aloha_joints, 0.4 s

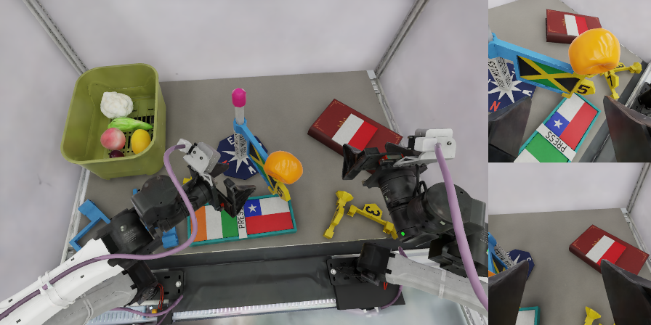R joints 59 30 51 -25 59 7, 214 -241 357, 100 0 -6, -1 -100 -7, 89. L joints -53 50 41 -1 0 -14, 202 35 280, 60 -78 -17, -74 -63 24, 89. Camera -33 32 816, 45 -3 -89, -7 -100 -1
[-0.923, 0.865, 0.719, -0.019, -0.006, -0.236, 1.00, 1.021, 0.529, 0.889, -0.429, 1.022, 0.119, 1.00]

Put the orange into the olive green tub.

[-0.981, 0.946, 0.714, 0.122, 0.031, -0.247, 1.00, 1.021, 0.529, 0.889, -0.429, 1.022, 0.119, 1.00]
